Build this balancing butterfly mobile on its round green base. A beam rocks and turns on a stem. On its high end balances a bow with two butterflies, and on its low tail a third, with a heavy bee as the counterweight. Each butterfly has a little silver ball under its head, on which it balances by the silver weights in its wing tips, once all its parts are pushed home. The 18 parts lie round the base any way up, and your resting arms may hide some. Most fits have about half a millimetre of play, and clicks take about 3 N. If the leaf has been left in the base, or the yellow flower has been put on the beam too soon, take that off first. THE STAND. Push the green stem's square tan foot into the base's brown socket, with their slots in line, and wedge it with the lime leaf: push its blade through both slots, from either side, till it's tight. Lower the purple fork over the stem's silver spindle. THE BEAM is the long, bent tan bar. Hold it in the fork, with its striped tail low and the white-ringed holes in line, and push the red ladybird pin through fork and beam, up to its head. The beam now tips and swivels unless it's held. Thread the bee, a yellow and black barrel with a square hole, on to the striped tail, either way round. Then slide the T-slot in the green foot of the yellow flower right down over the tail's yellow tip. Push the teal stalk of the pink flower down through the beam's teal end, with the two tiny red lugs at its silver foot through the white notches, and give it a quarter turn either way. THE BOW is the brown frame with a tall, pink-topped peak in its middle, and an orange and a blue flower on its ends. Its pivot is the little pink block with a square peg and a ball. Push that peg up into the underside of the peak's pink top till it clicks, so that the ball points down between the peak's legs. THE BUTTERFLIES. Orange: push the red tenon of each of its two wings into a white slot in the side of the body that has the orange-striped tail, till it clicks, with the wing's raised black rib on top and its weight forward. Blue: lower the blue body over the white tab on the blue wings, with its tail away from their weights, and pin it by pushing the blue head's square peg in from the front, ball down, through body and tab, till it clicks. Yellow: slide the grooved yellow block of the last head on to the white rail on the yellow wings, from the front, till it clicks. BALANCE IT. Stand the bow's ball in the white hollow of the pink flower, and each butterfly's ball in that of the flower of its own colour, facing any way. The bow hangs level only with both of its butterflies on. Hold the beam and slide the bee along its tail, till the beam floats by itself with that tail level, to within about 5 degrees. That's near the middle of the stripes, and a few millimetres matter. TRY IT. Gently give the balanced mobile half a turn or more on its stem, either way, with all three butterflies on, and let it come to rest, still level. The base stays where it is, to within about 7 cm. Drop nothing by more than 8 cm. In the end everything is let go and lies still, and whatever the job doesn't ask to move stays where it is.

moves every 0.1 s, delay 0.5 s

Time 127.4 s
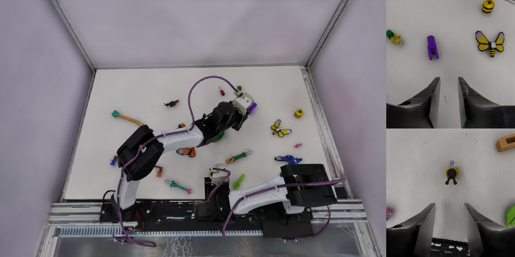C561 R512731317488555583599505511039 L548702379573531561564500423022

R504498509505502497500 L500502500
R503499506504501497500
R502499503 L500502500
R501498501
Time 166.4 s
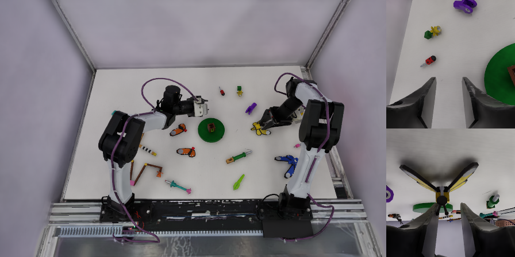C561 R572726377464593491521499402029 L508713400590532530510553416033

R497493526 L461506514479481511500
R494502517 L460511513478481511500
R494504511497500501500 L460521511476481512500
R496501506 L459528508474481512500
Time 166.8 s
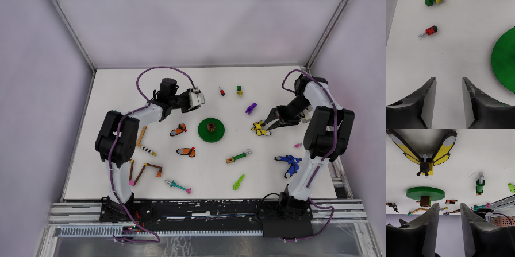C561 R574716376464593493522501402029 L498715406580547537519539410033

R497499504 L458528507474481512500
R498498503 L459524506474481512500
R498499502 L460520506476482512500
R498499503 L469516501481486509500
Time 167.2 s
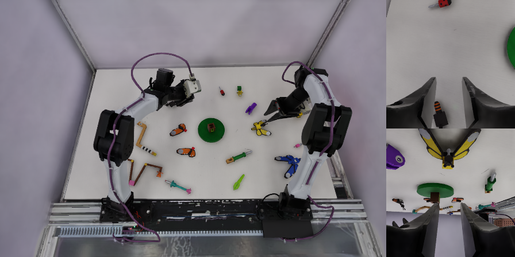C561 R573716381464593492523501403029 L490713412571557541529530409033

R498499503 L471516497482487508500
R498499503 L474515494483488507500
R498500502 L476512499485489507500
R498501501 L477510500487490506500
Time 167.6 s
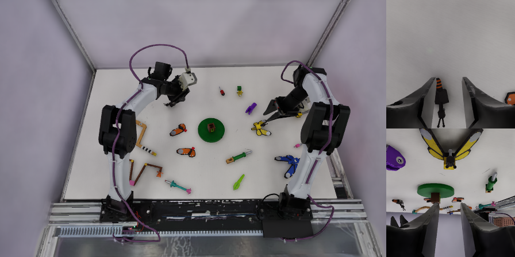C561 R573716382464593492523500403029 L480719418556574538542514410033

L482512498489492505500
L487512496490493503500
L491513497492494503500
L494512499494495502500
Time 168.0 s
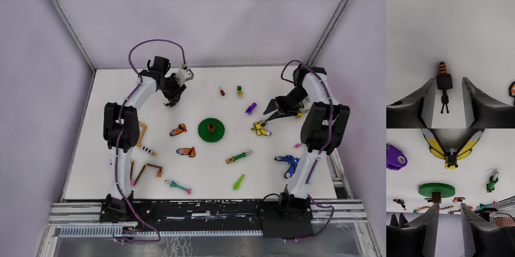C561 R573715382464593492523500403029 L475722419549581534548507413033

L495511500495495502500
L495508500496496501500
L496505500497497501500
L497502499498497500500
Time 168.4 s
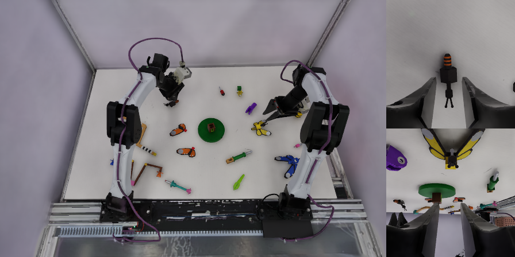C561 R573716382464593492522500403029 L472724419544585530552503415033

L497501499498497500500
L497501499498498500500
L497501499
L497501499
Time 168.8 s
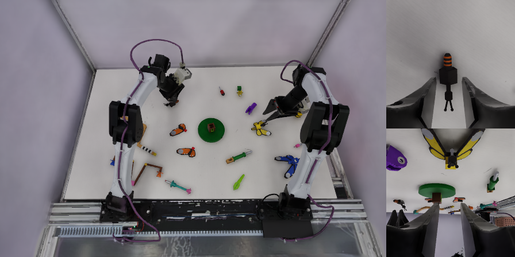C561 R573716382464593492522500403029 L471727420542586528554501416033

L497501499
L497502499
L497501500
L498501500
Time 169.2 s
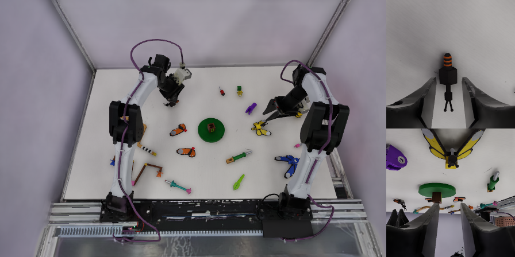C561 R572716382464593492522500403029 L471727419542586528555501416033

hold
hold
hold
hold
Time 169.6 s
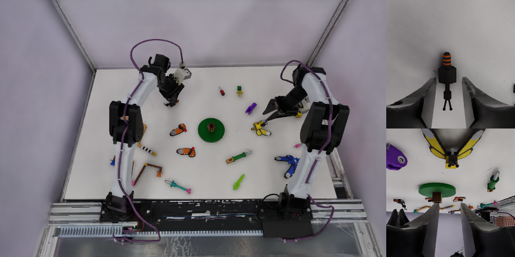C561 R572716382464593492522500403029 L471727419542587528556500417033

L504508503
L507513505
L509517507
L510515508502499499500
L511509509503500499500
L511504509504500499500
L511505507503500499500
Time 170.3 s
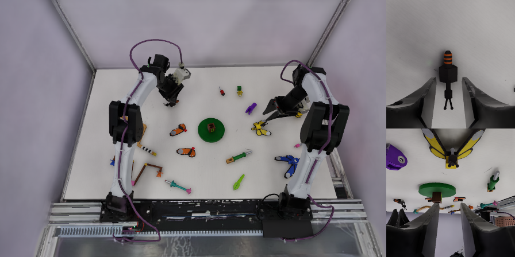C561 R572716382464593492522500403029 L471730419541587526556499417033

L511507506
L512506506503501499500
L513505507503502499500
L512505506503502499500
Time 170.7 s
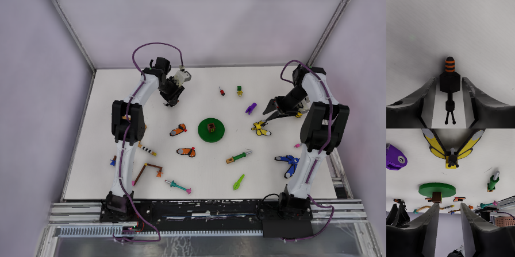C561 R572716382464593492522500403029 L471734421541587527557498418033

L511505505503502500500
L510505502
L509504502
L509504501
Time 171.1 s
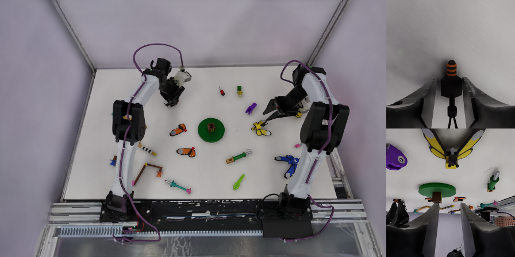C561 R572716382464593492522500403029 L471735422541587527558499419033

L508504500
L507503500
L505501499
L502501499
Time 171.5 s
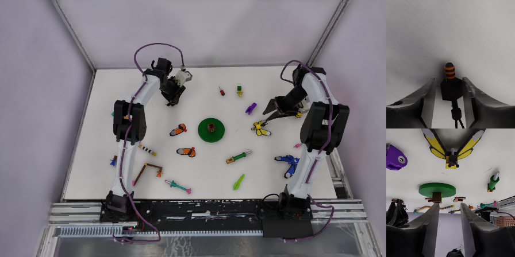C561 R572716382464593492522500403029 L472736423541587528558499418033

L499502498
L498502498
L498502498
L498500499
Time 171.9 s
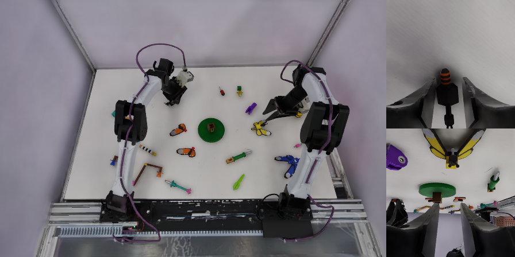C561 R572716382464593492522500403029 L475736423541586529557501418033

hold
hold
L499499499499500500467
L499499499499500500467
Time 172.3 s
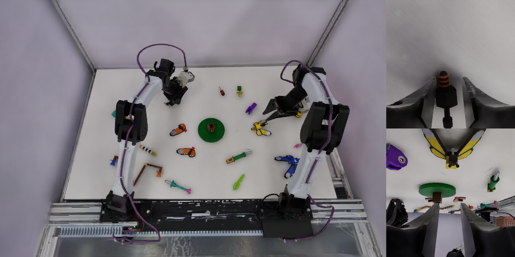C561 R572716382464593492522500403029 L475737423541586529557501418033

L500499499499500500478
L500499499499500500490
L500499499499500500490
L500499499499500500490
hold
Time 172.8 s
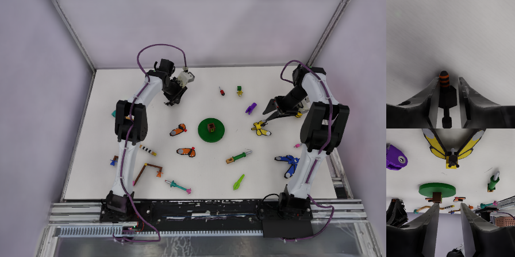C561 R572716382464593492522500403029 L475737423541586529557501418011

hold
L501499502
L501499502
L501499502
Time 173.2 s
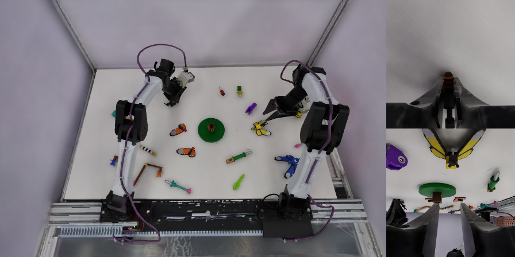C561 R572716382464593492522500403029 L474737422541587528557500418011

L501499502
L501499502
L501499502
L501499502
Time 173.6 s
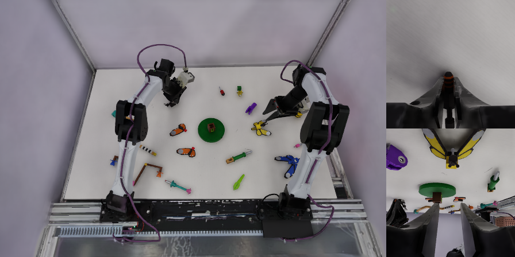C561 R572716382464593492522500403029 L474737422541587527557499418011

L501499502
L501499502
L501499502
L501499502
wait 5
R487498495503497496500 L500491499
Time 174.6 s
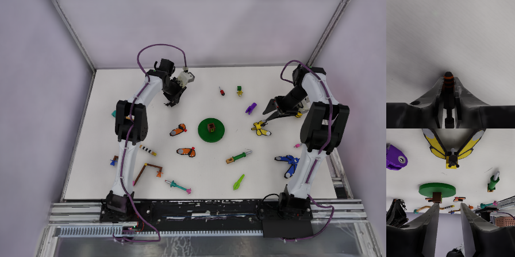C561 R572716382464593492522500403029 L474737422541587528557500418011

R473496489507494491500 L499482499
R462495484510491487500 L493473498500498500490
R458488483513490484500 L487469494500497501490
R468485491516493485500 L484470490499496501490
R472490493515495484500 L475464488500493501490
R473496491514496484500 L467455488502491501490
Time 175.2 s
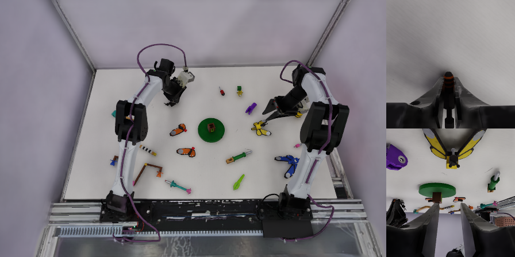C561 R567718380466594490527500404029 L475734423541586529557501418011

R475499492513496484500 L465453488503490501490
R472497491514495484500 L463453489504489501490
R472496493515495483500 L464457488504488502490
R475496495515496484500 L467465487503489502490
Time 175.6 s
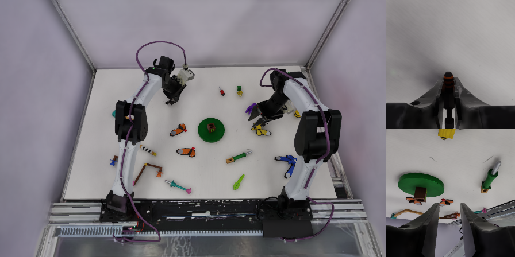C561 R553714373477597497540506408029 L473731422541587529558500418011

R474497493516496484500 L467464488503489502490
R474498493516497484500 L466463490504489502490
R477498494516497485500 L467464490504489502490
R474497495516497485500 L468466488503489502490
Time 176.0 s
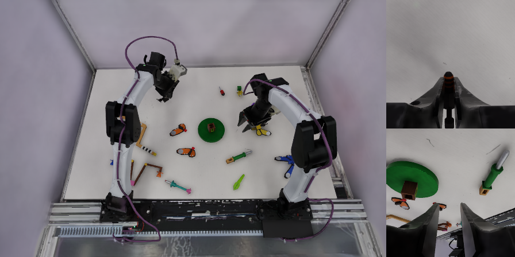C561 R542715368488599503549508413029 L465722420539586534563502423011

R474498496517497485500 L470468487503490502490
R476499497516497485500 L474473487502491502490
R473501498517497485500 L476476486501492502490
R471503500517497484500 L477478486501492502490
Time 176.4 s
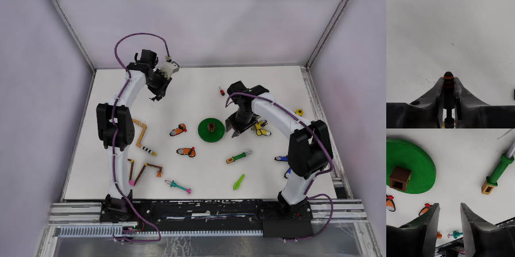C561 R530716362501599512560509420029 L458715418535585539569504428011

R473504501516497484500 L479480486500493502490
R471505499516496484500 L482484487500494502490
R473505499516496484500 L486486489500495502490
R475503500516496484500 L489488489500496502490
